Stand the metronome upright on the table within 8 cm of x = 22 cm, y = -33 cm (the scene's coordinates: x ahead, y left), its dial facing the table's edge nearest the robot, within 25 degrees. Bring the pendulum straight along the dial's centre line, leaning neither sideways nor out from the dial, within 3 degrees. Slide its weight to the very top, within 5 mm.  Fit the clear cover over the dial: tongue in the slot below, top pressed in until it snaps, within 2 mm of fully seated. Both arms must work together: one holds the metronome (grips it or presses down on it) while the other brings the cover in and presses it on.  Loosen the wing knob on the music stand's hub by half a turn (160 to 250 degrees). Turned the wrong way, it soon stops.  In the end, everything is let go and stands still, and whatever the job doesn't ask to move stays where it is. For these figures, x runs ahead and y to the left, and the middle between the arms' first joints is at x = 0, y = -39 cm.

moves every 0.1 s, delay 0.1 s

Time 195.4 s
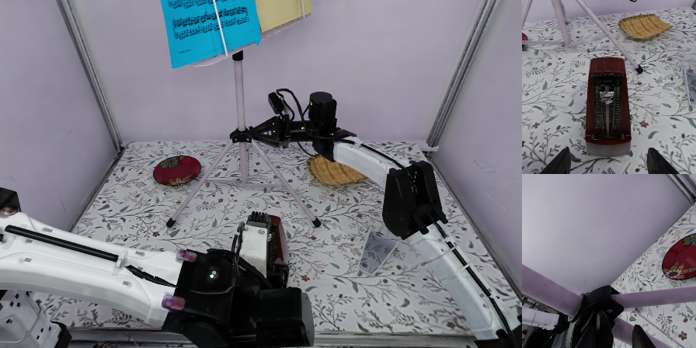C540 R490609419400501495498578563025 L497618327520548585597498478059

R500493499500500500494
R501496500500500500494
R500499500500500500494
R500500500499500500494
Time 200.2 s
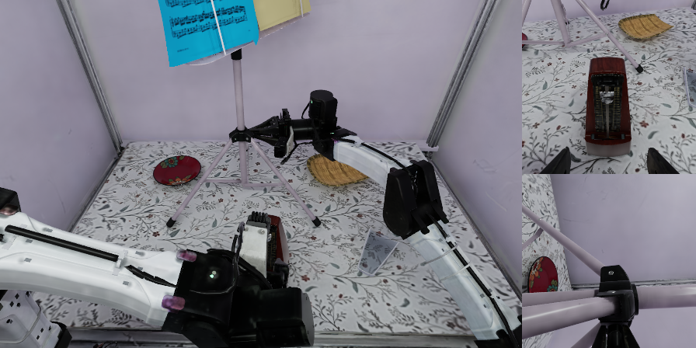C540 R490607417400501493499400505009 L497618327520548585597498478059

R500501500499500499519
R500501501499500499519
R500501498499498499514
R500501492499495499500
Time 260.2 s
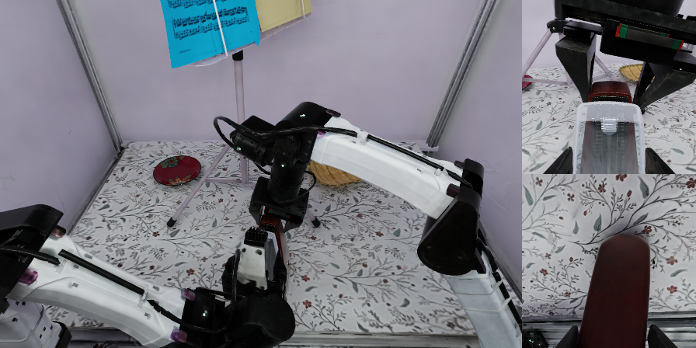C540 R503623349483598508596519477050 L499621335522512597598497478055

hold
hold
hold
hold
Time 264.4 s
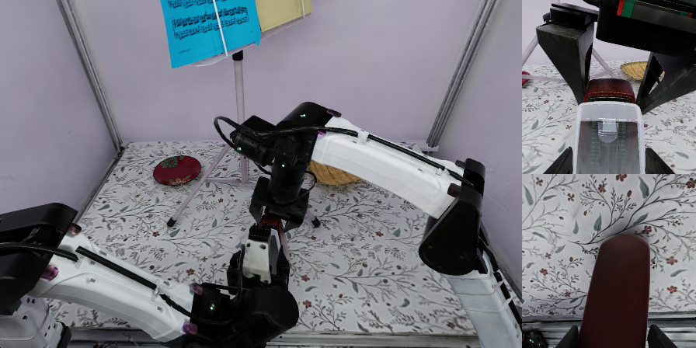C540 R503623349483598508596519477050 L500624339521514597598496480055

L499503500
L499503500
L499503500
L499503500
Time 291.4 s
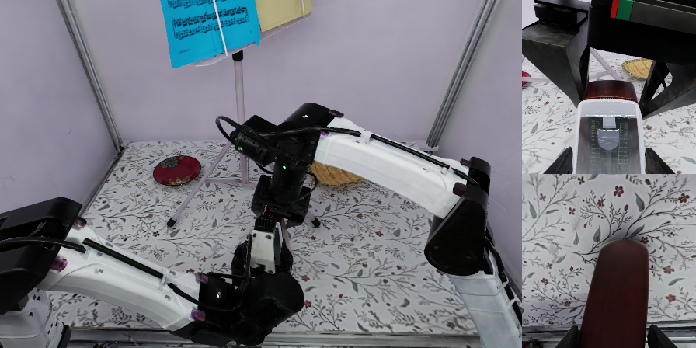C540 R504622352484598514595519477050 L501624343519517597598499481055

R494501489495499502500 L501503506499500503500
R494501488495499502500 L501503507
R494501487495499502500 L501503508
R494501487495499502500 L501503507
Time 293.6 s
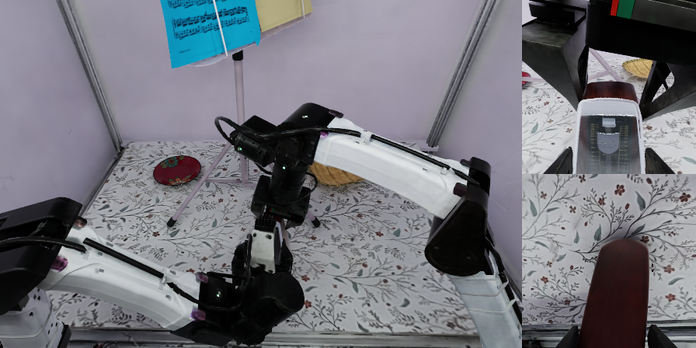C540 R504622351484598514596519478050 L501625343519517597598500481055

R495501489495500502500 L501503507
R495501489495500502500 L501503507
R495501489495500502500 L501503507
R495501489495500502500 L501503507
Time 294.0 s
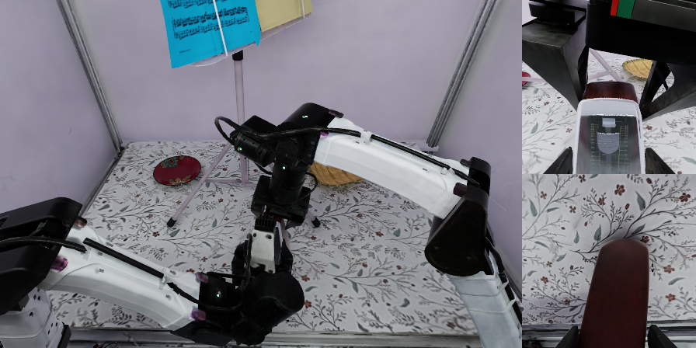C540 R504622351484598514596519478050 L501625343519517597598500481055

R495501489495500502500 L501503507
R495501489495500502500 L501503507
R495501489495500502500 L501503506
R495501489495500502500 L501503507
R495501489495500502500 L501503507
R495501489495500502500 L501503507
R495501489495500502500 L501503507
R497501495495500502500 L500501503499500501500
R498501501495500502500 L499500500500500500500
R498501501495500502500 L499500500500500500521
R498501500495500502500 L499500500500500500521
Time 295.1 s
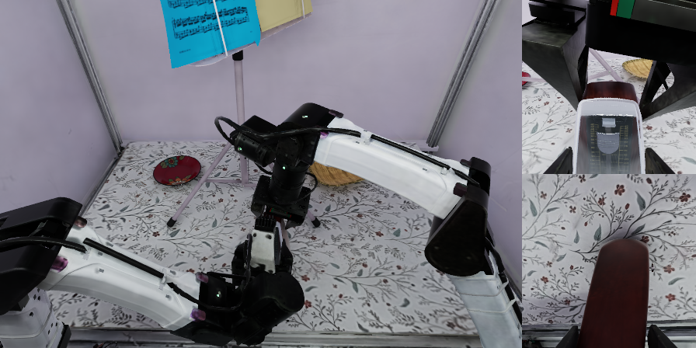C540 R504622350483598513596519478050 L501626343520518596598501480060

R499502503496500501500 L500498501500500499515
R503503516503502499500 L503483501501499494500
R506504526506504498500 L504475502502498491500
R507505531508505497500 L504474502503498490500
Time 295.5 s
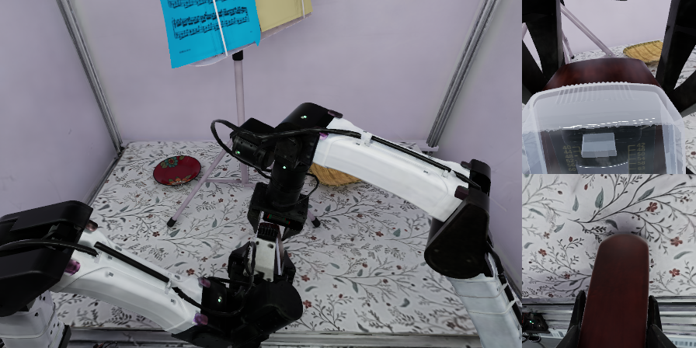C540 R502621343480598501596520480050 L500632343519522596597509478074

R507505529508504497500 L504474502503498490500
R506505528508504497500 L504474502503498490500
R506504523508503497534 L501476486498498491500
R504504518507502497534 L497479471493499493500
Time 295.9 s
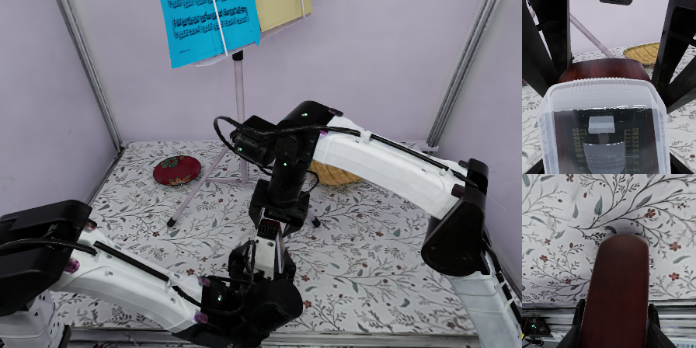C540 R503622347480598504595520477060 L501629343519521596598505479075

R501504510505500498523 L494488469492500497500
R501506504503500497500 L488501460489502502500
R501507501 L482512457487502506500
R501507498 L484514465488501506500
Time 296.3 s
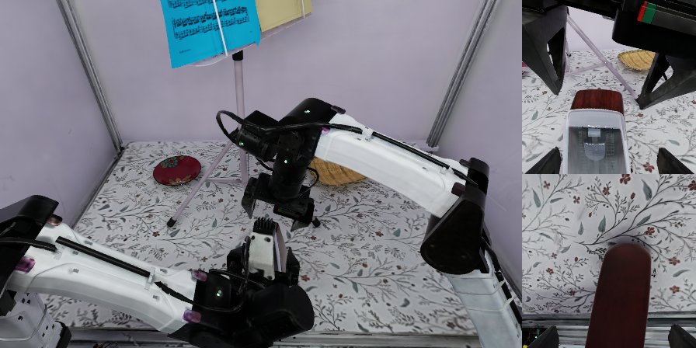C540 R503621351480598510595521477082 L501623334521527594598498479075

R501507497 L487512475491501505500
R500506496 L487513488494500505500
R503492495502499503500 L490511494496500504500
R505476494506499508500 L494509494497500503500
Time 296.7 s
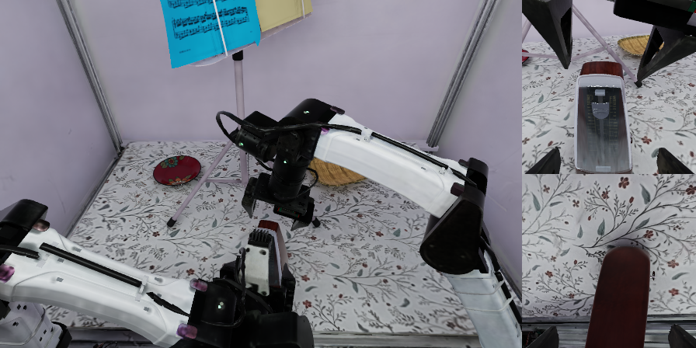C540 R503622351482598510595520477082 L498624329521533592598499478075

R514463493509500512500 L496507494497501502500
R516445494513500518500 L497507495497501502500
R515443495513500518500 L499505496498501502500
R513454496511500516500 L499504497
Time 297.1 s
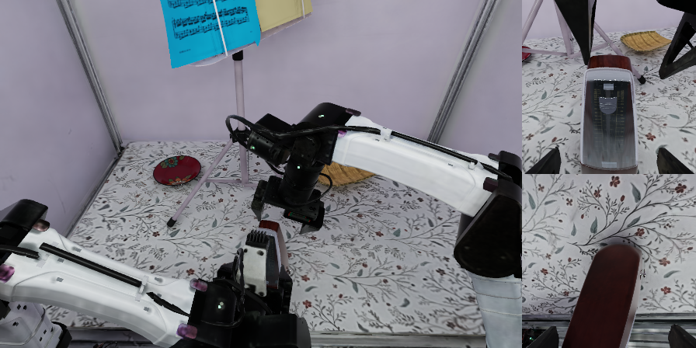C540 R509616347475596515594528479082 L497625328520535592598500479075

R511470499508500511500 L500502498
R512484500505500508500 L501501498
R511484501505501507500 L501501498
R510481502505501507500 L501500498
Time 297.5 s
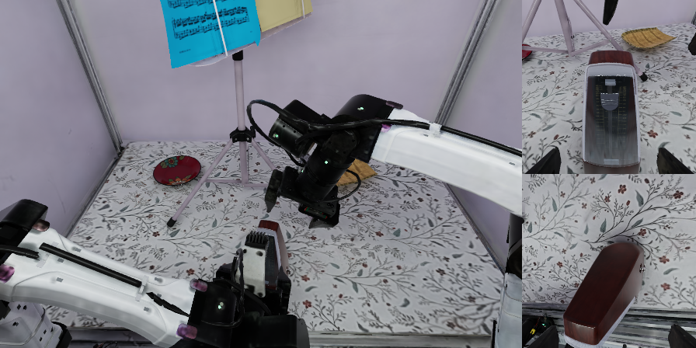C540 R512613346470593519592534480082 L497626328520535591598500479075

R509477501505501508500
R509478501505501508500
R511480501505501507500
R511481501505501507500
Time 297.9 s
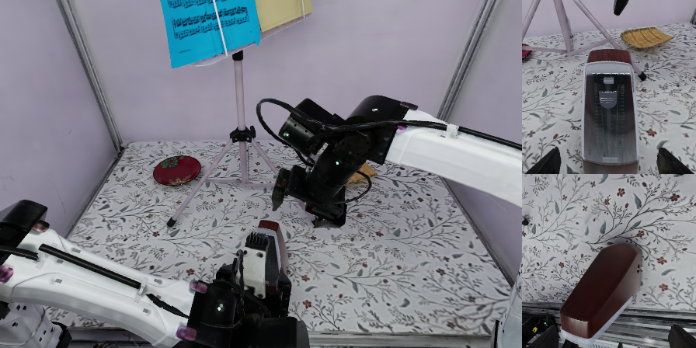C540 R514611346467592521591537481082 L497626328520535591598500478075

R507482501504501506500
R505483502504501506500
R502484503503500505500
R503486503503500504500
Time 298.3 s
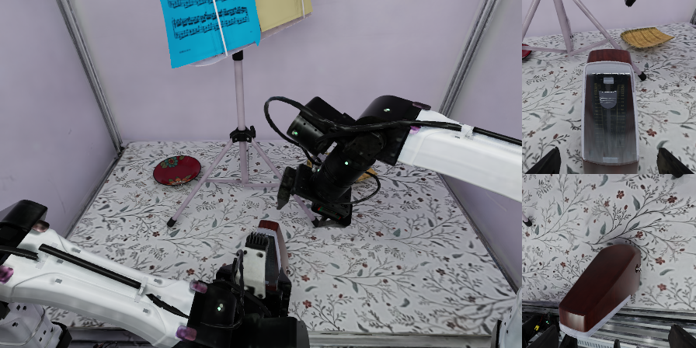C540 R516610345466591523590539481082 L497626328520535591598500478075

R503486502503501504500
R503485502503501504500
R503486502502501504500
R502489501502501503500
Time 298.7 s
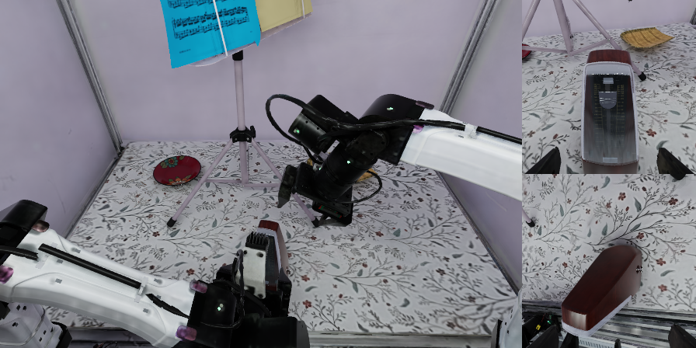C540 R516608346464590524590541482082 L497625328520535591598500478075

R500494501
R498498500
R498501500
R498501500
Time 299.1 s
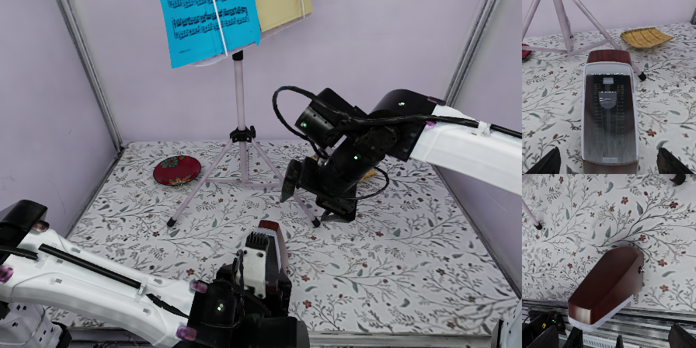C540 R517606346463589525589542482082 L497625328520535591598500478075

R498501500
hold
hold
hold
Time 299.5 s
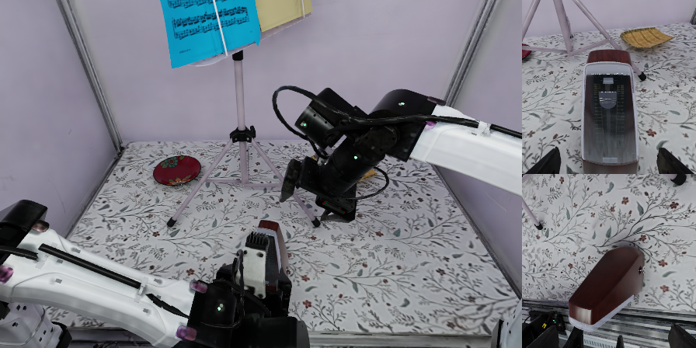C540 R517606346463589525589542482082 L497625328520535591598500478075

hold
hold
hold
hold
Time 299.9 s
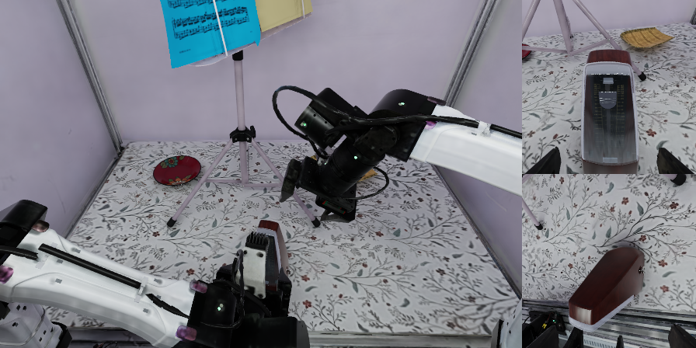C540 R517606346463589525589542482082 L497625328520535591598500478075

hold
hold
hold
hold
hold
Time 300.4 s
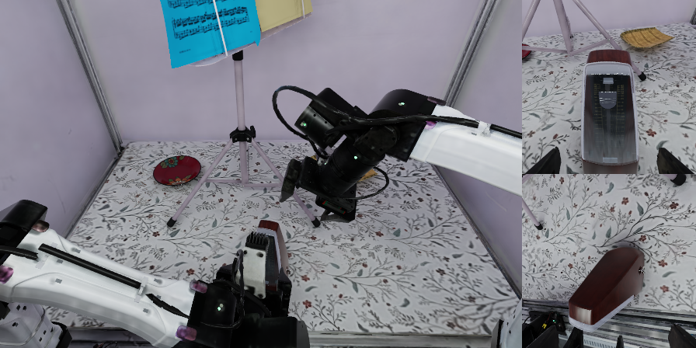C540 R517606346463589526589542482082 L497625328520535591598500478075

hold
hold
hold
hold
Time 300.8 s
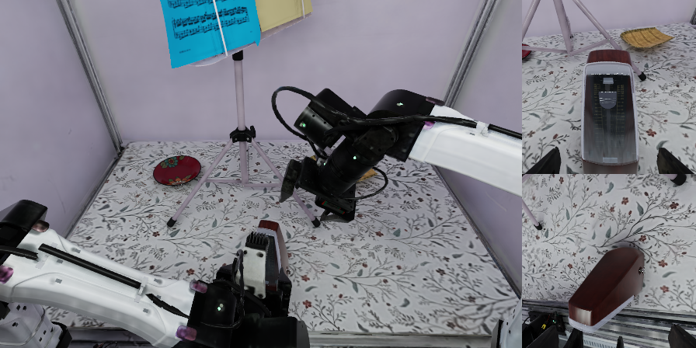C540 R517606346463589525589542482082 L497625328520535591598500478075

hold
hold
hold
hold
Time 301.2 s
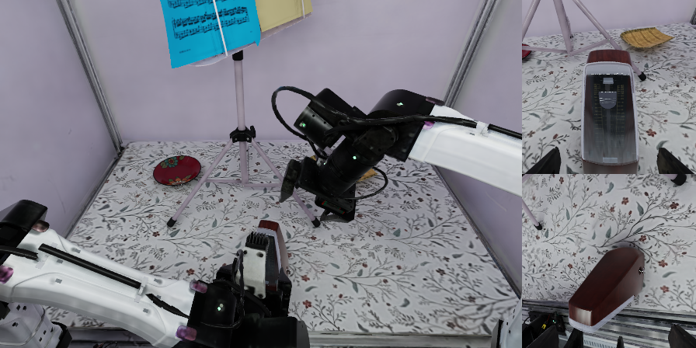C540 R517606346463589525589542482082 L497625328520535591598500478075

hold
hold
hold
hold
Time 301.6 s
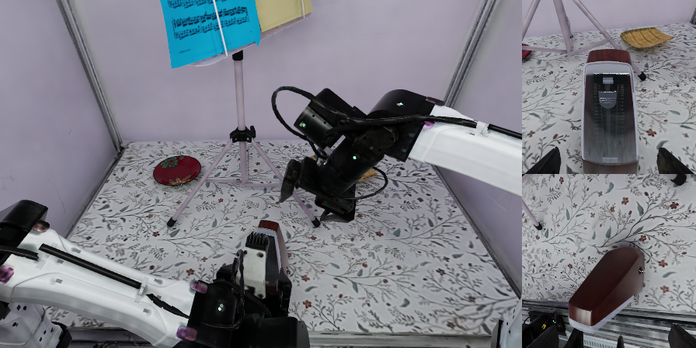C540 R517606346463589525589542482082 L497626328520535591598500478075

hold
hold
hold
hold
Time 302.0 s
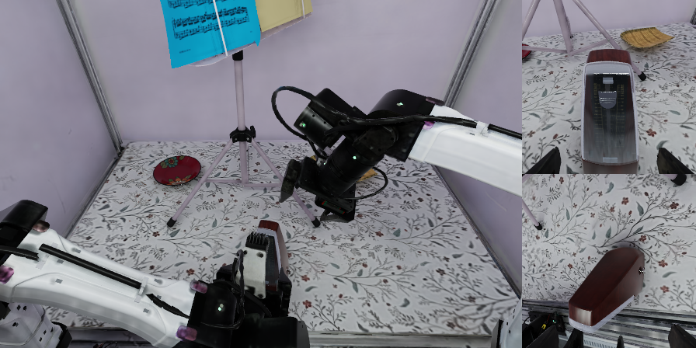C540 R517606346463589525589542482082 L497626328520535591598500478075

hold
hold
hold
hold
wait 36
done
